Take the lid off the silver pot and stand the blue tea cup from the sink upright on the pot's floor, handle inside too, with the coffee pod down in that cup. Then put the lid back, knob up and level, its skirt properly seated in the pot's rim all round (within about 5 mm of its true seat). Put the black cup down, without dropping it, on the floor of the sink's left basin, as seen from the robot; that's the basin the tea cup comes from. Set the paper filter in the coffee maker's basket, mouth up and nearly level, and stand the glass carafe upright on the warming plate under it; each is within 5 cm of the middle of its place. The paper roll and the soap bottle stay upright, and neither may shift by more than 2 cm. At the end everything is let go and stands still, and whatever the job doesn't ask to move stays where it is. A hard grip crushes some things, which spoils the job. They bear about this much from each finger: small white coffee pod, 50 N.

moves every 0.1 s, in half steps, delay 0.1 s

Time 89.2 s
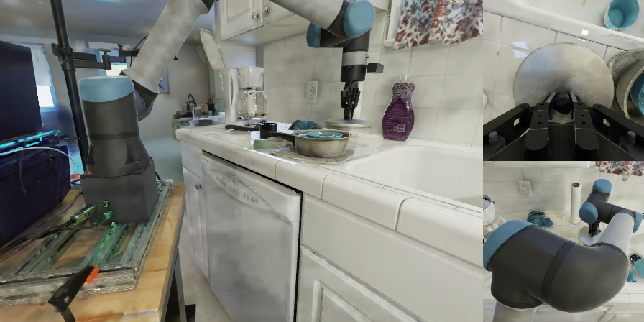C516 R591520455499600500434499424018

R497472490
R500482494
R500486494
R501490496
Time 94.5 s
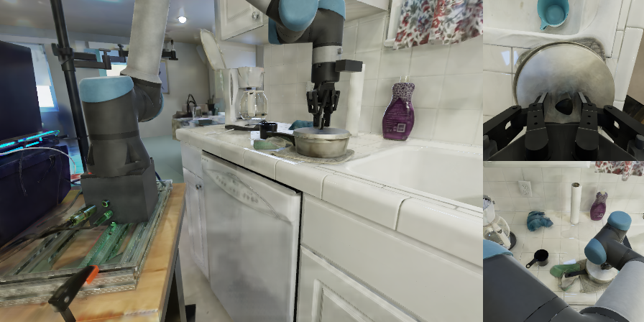C516 R558525422500600500424500435040

hold
hold
hold
hold
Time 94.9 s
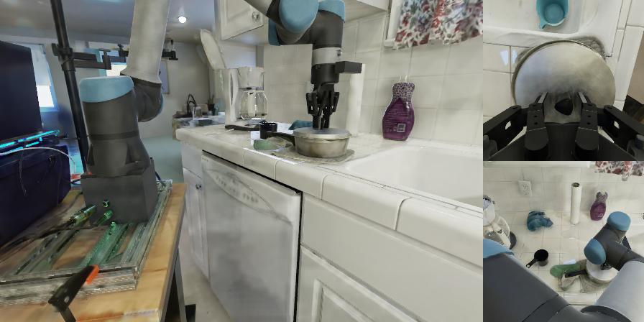C516 R557525422499600500424499435040

hold
R502472501
R501444503
R494412515500500500494
R490386528501500498494
R490402526501500498494
R492426521
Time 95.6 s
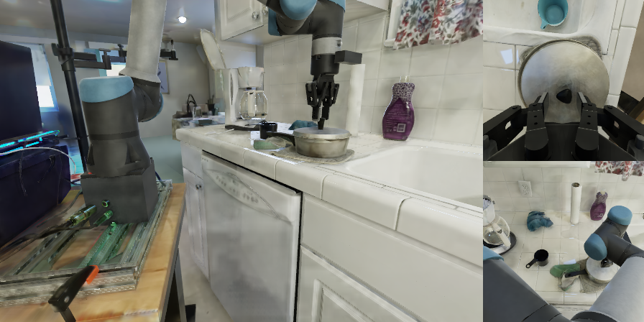C516 R557516424499600500424499435034

R497454514
R499472508
R500482504
R501488503
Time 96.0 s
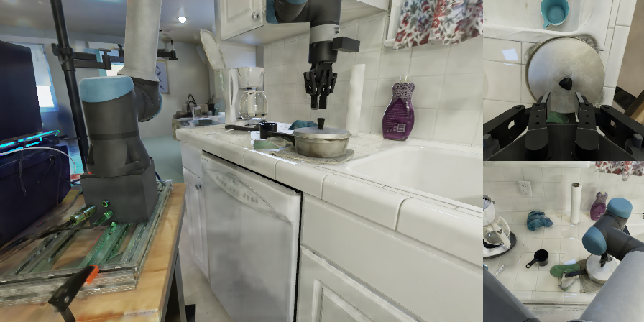C516 R556511426499600500424500435034

R502494501
hold
hold
R501504498
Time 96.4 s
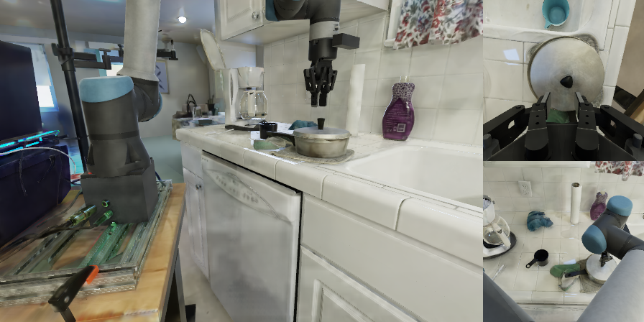C516 R556510426500600501424500435034

R501504498
R501504498
R501504498
R499504497
R498504499
R498504499
R498504499
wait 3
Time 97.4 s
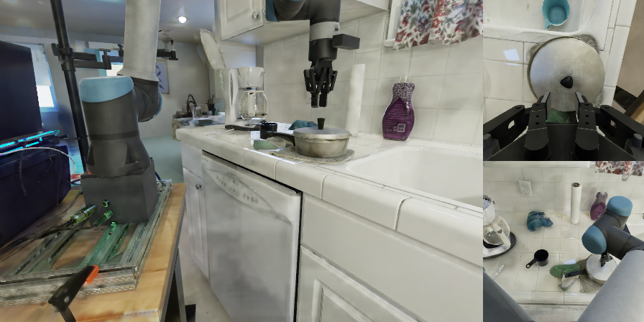C516 R556510426500600501424500435034

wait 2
R502510494500500500507
R504520489500500500507
R506530485500500500507
R507538481500500500507
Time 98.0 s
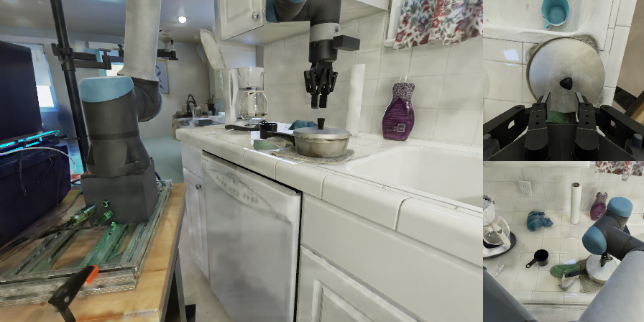C516 R556512425500600501424500435040

R506536483
R506540485
R504542489
R503544491
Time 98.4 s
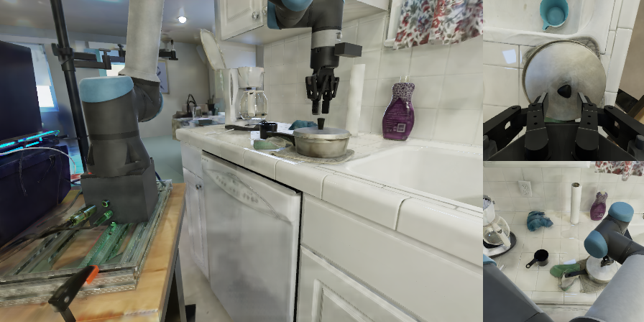C516 R557517423500600501424500435041

R503546493
R502536494
R501534496
R501530498
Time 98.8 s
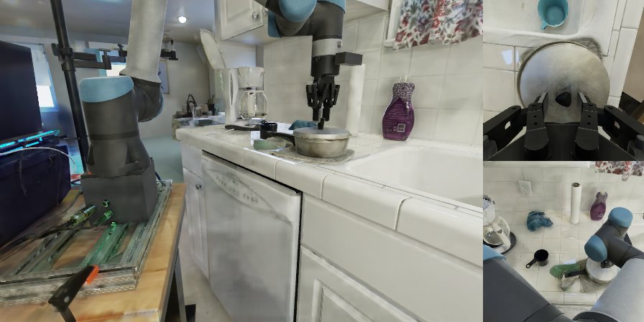C516 R557521422500600501424500435041

R500526500
R500524500
R500516500500500500460
R500510500500500500460
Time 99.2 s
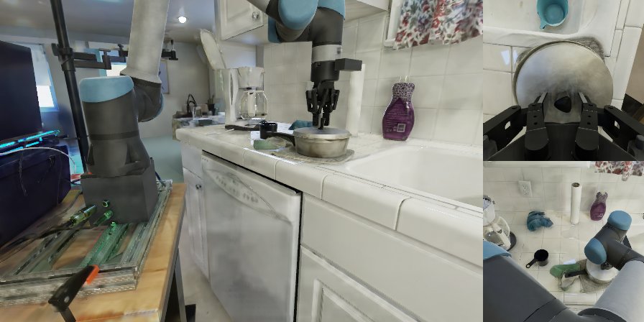C516 R557525422500600501424500435040

R500506500500500500460
hold
R500502500500500500473
R502500501500500500482
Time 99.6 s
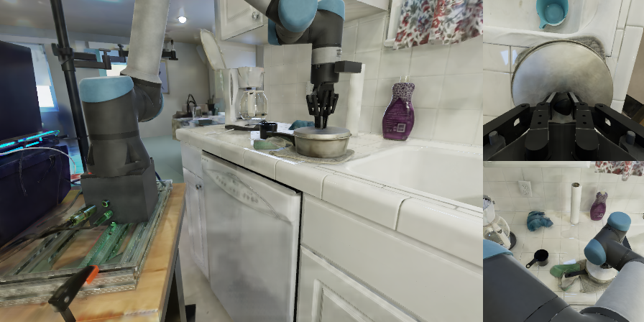C516 R557525422500600501424500435018

R502500501500500500482
R500500500500500500482
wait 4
R504492501
R505486504
R505490504
R506494507
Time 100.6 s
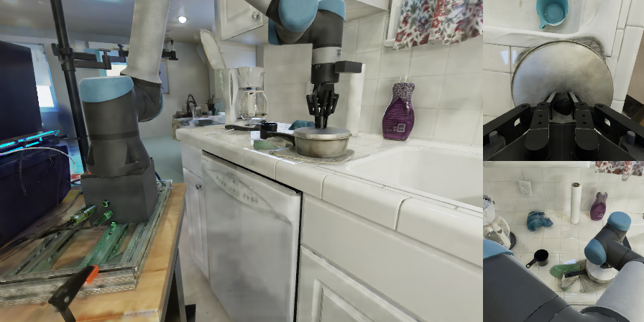C516 R558525422499600501424500435018

R504500506
R504504506
R503506503
R503506503
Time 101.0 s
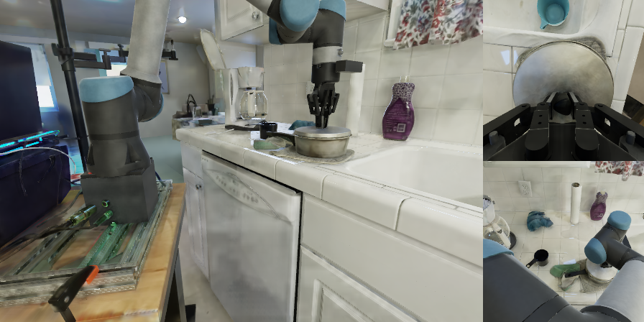C516 R558525423499600501424500435018

R501504503500500500522
R501502503500500500522
R501500503500500500522
R501500503500500500522
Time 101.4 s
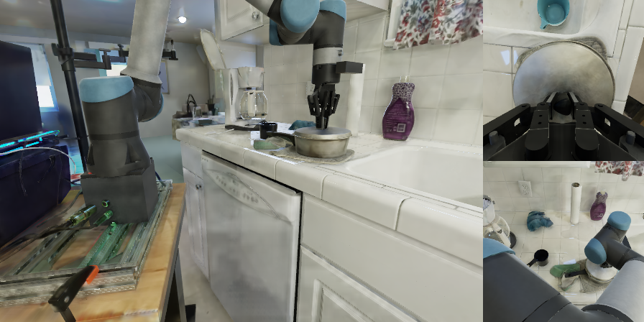C516 R558526423499600501424500435025

R501500503500500500515
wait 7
R498474499
R497448501
R494414511500500500494
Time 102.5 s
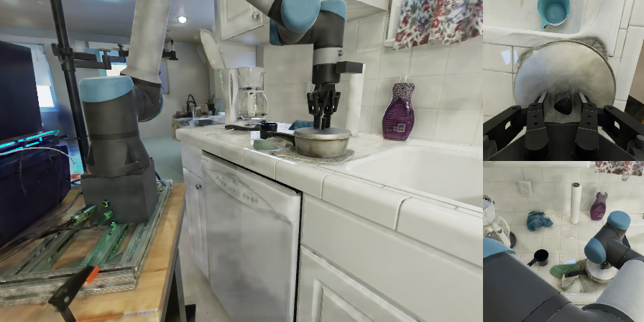C516 R558524423499600501424500435040

R490388522500500500494
R490406520498500499494
R492430516
R494456511
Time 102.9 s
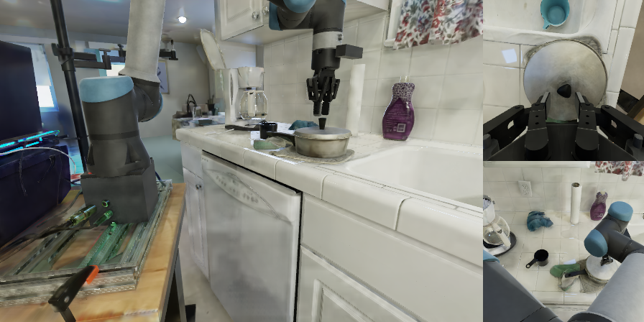C516 R557513425499600500424499435034

R496476505
R499486502
R499492502
R500496500
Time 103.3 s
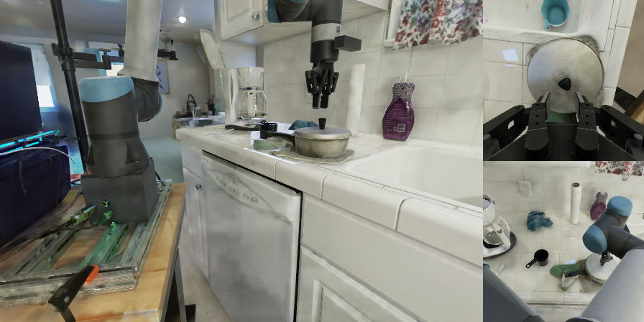C516 R557510426499600500424499435034

hold
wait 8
R498506516502496501500
R495514566499488502500
R487524638499474502500
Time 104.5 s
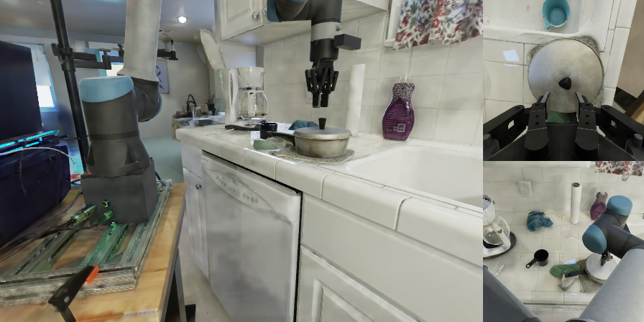C516 R557511427499600500424500435034

R470538719497458503500
R444548789496444505500
R448540743497454503500
R421546771494448504500
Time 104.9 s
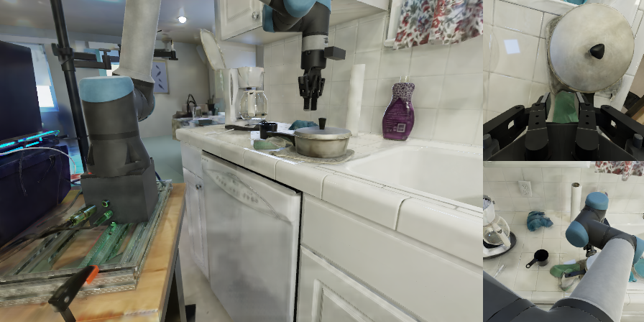C516 R553515453498600499437498422034

R435534698495462502500
R411540723495456502500
R388542732495454502500
R407534687496462500500
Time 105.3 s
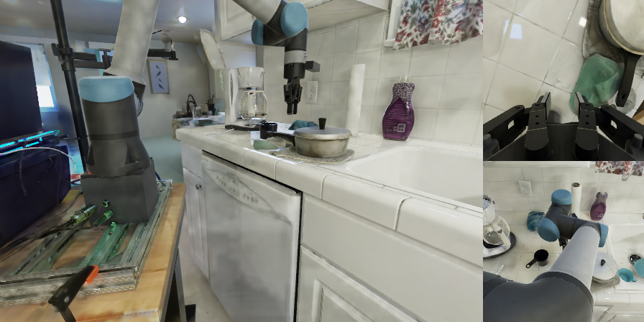C516 R542521483497600496454495411034

R400534678496464500500
R417526638496472500500
R440518597497480501500
R462510563498486499500
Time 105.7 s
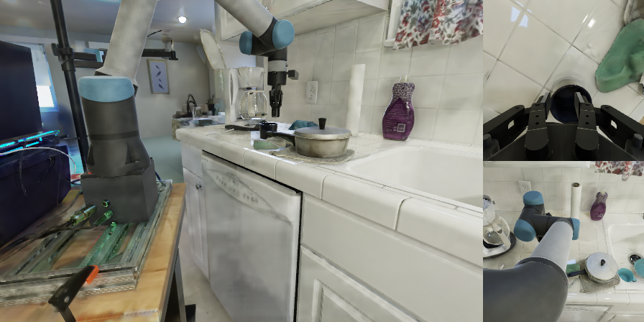C516 R532524499497600494465493406034

R479504535500492500500
R489502517
R497500509
R498500506
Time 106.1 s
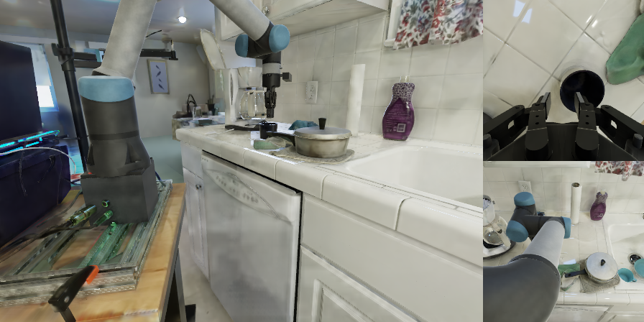C516 R530525503497600494468493405034

R500500504
hold
hold
hold
